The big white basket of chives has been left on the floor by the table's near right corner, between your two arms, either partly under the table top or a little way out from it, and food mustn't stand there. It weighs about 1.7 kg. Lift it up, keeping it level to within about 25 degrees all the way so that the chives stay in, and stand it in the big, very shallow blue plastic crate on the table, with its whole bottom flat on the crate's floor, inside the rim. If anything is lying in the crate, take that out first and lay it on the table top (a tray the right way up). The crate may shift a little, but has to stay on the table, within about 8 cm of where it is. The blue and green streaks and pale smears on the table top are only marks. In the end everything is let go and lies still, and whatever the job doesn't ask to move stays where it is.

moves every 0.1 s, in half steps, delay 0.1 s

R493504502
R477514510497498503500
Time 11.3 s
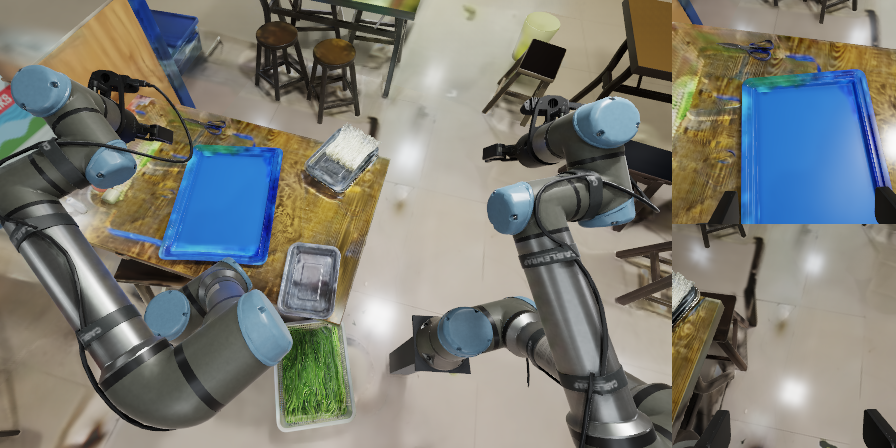C562 R605660378504587550600499493087 L389658390502586550600502492087

R447528521496496507500
R416544530493494511500
R386562532491494512500
R360576529486492513500
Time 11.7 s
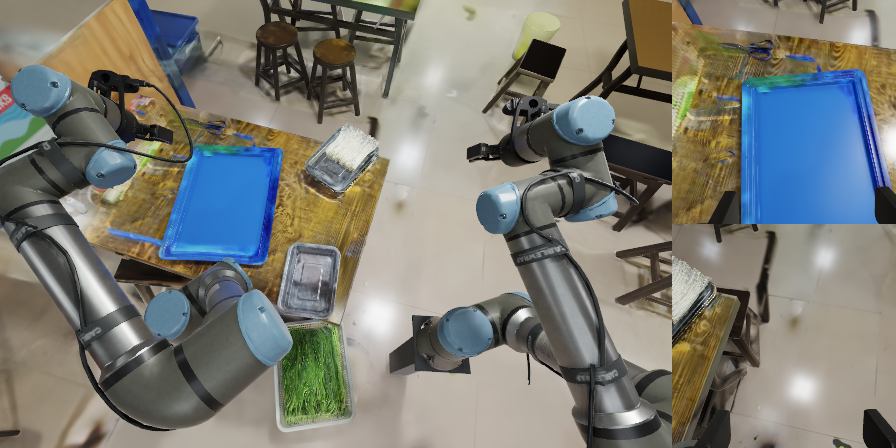C562 R594666381499588547600504496087 L389658390502586550600502492087

R336590519484492514500
R315600503481490516500
R300610481478490515500
R290618455474490512500
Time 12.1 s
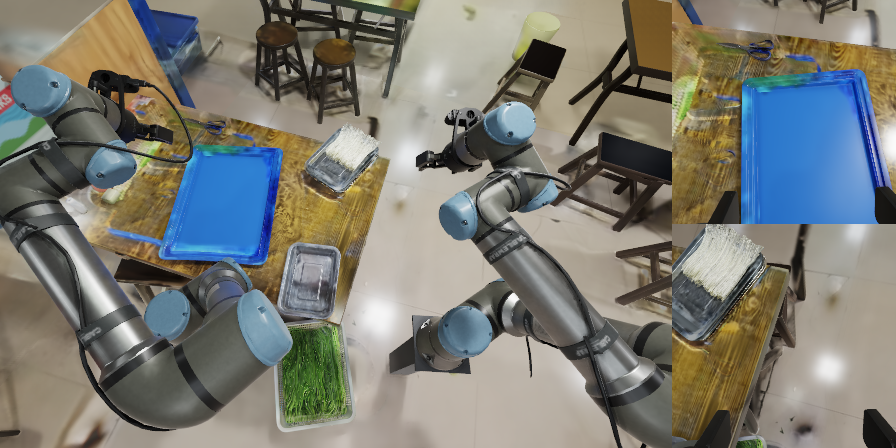C562 R564682384488592538599513500087 L389658390502586550600502492087

R288626424473490507500
R294630394474490506500
R308632365473490501500
R329632341472490497500
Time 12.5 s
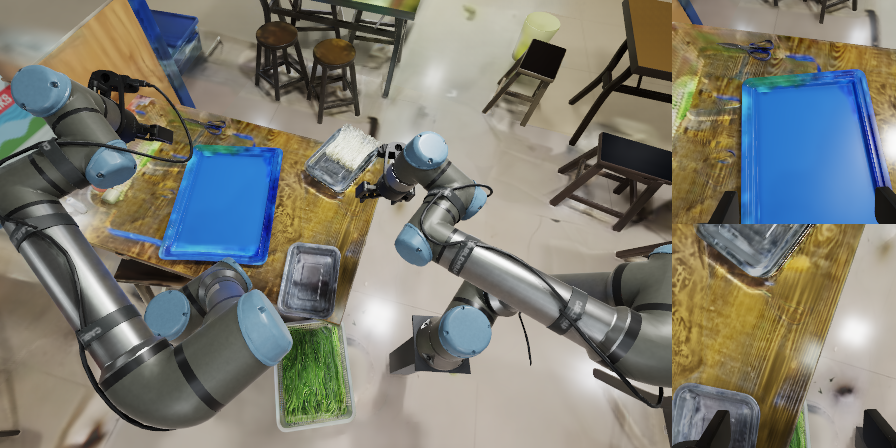C562 R526705369481596521598518504087 L389658390502586550600502492087

R355632321473492493500
R385630308476492490500
R416624302479494486500
R447616302482494483500
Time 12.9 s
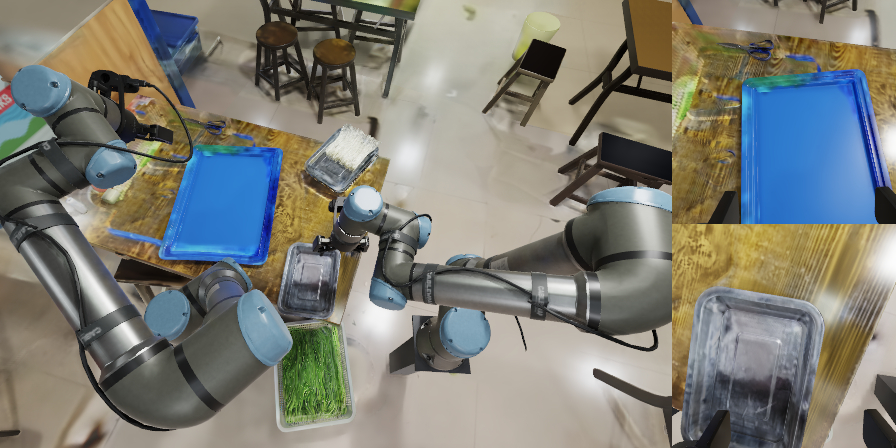C562 R501728337485599504599515507087 L389658390502586550600502492087

R474608309484494481500
R497600321489494480500
R517590339492494481500
R531578359496496482500
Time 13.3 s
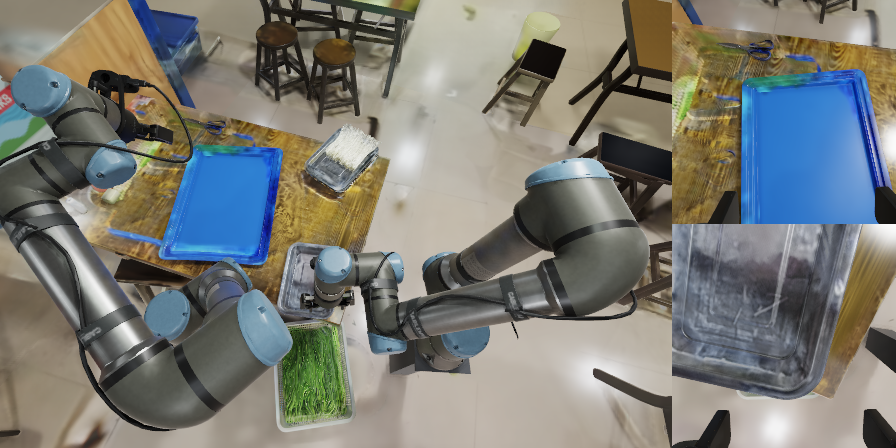C562 R496748303497600495599504510087 L389658390502586550600502492087

R539566382498496485500
R539554405500498485500
R538542427499498489500
R528530447500500492500
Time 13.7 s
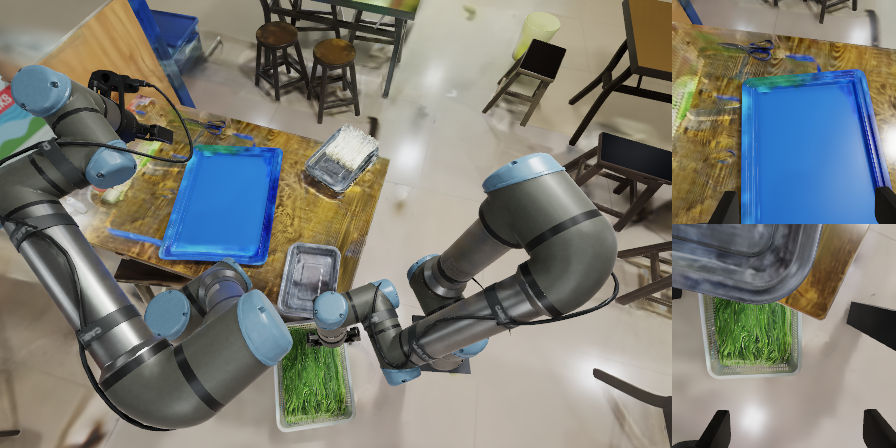C562 R503759282506600493599495512087 L389658390502586550600502492087

R518520470
R507510487
R502504499
hold
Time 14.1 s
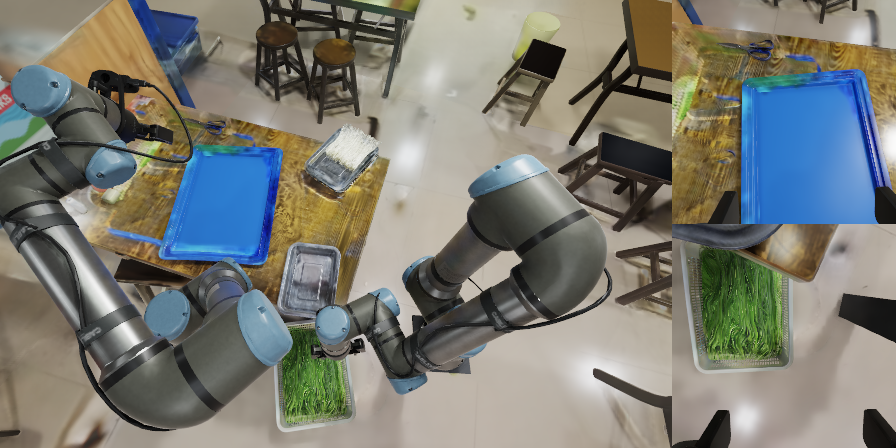C562 R506763277509599493599492512087 L389658390502586550600502492087

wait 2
L510506501499500498500
L537526501496500493500
L574556501489502487500
L613584496484502481500
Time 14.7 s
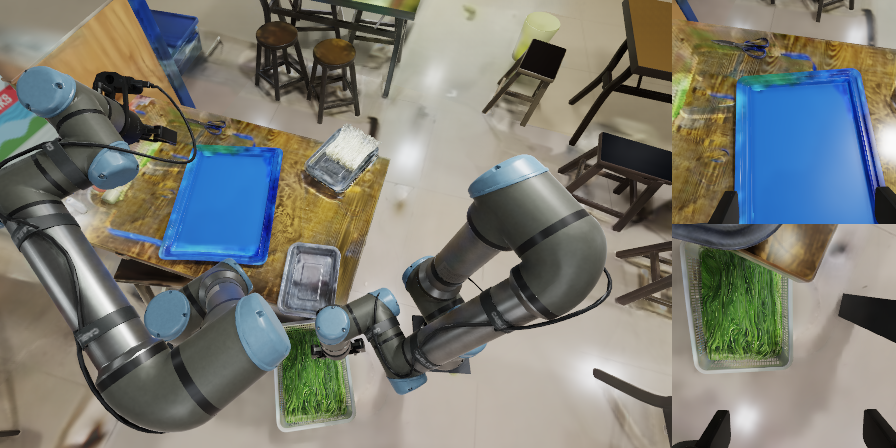C562 R506763277509599493599492512087 L393661390504587549600499492087

L643604484478504480500
L662620464475502479500
L670628443470502482500
L667630422468502487500
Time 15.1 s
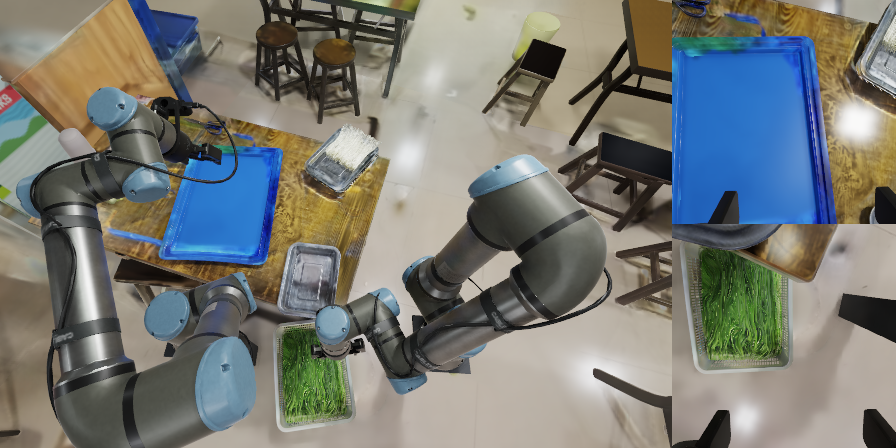C562 R506763277509599493599492512087 L418680386516592536599486491087

L655624406469502492500
L633614396472502497500
L605596399477500500500
L576574415482500504500
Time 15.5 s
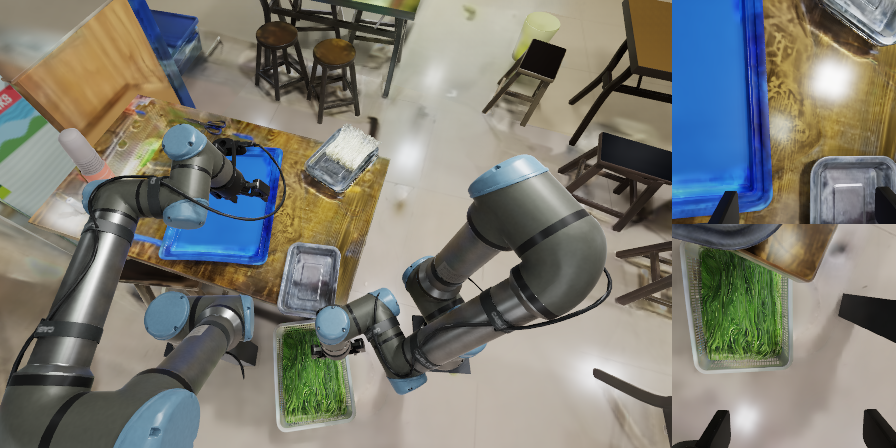C562 R506763277509599493599492512087 L445702369521596518598479494087

L543546445489500503500
L519522476
L503506495
hold
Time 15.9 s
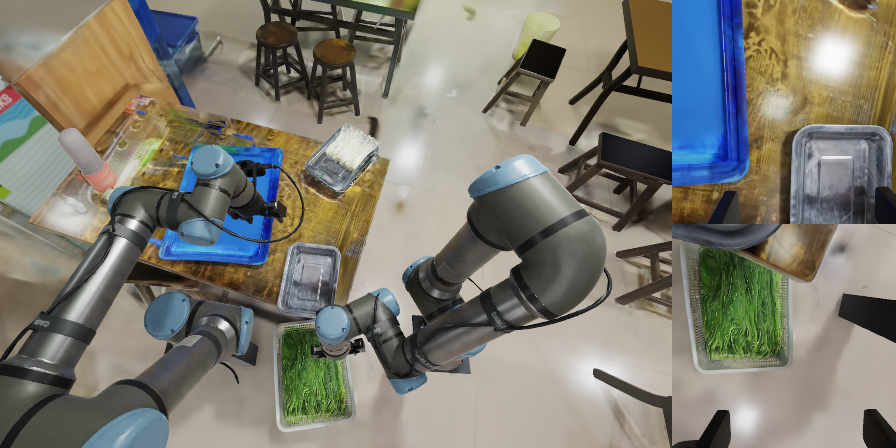C562 R506763277509599493599492512087 L453710360520597512598481495087

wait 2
L506506491
L521524466496500501500
L541550432489500503500
L555576394483500508500
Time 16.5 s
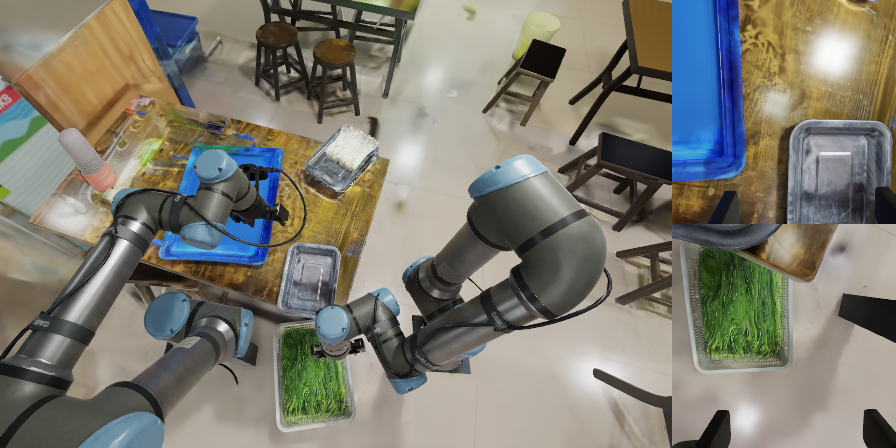C562 R506763277509599493599492512087 L455713357519598510598481496087

L557596362482500512500
L548606335481502516500
L527610319483502518500
L503610317486500521500
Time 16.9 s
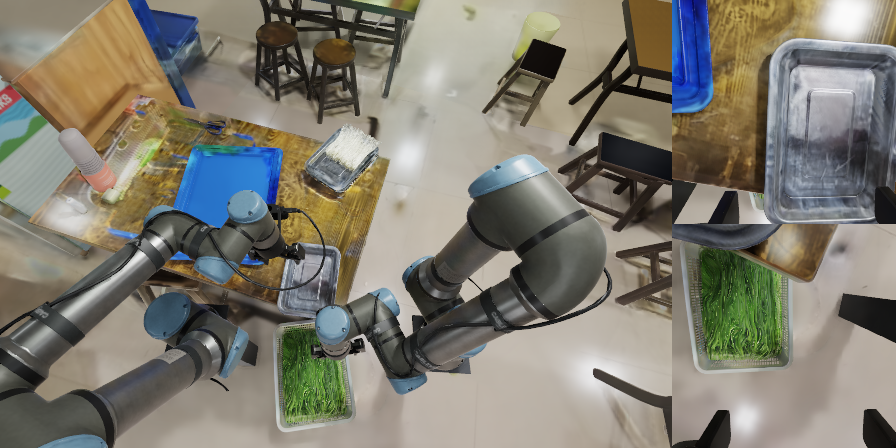C562 R506763277509599493599492512087 L464730331512599499599488497087

L480604323492500523500
L463592343496500522500
L454576370499502520500
L455558403500500515500
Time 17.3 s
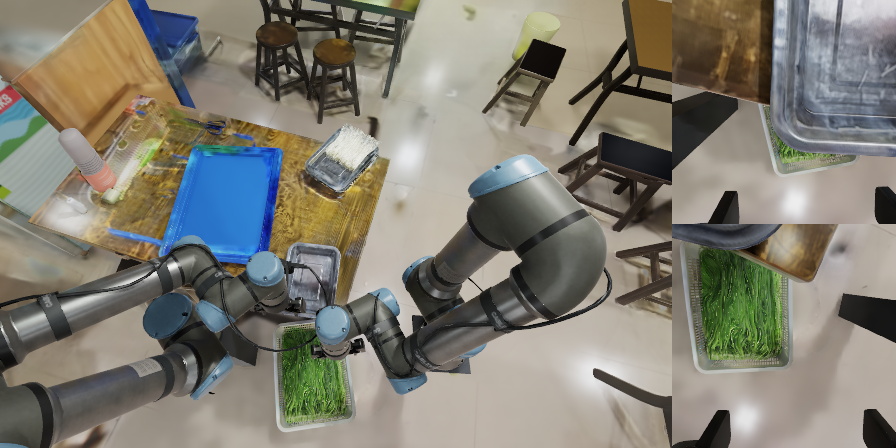C562 R506763277509599493599492512087 L461748300498600494600502497087

L468536440501502511500
L486516476
L497502495
hold
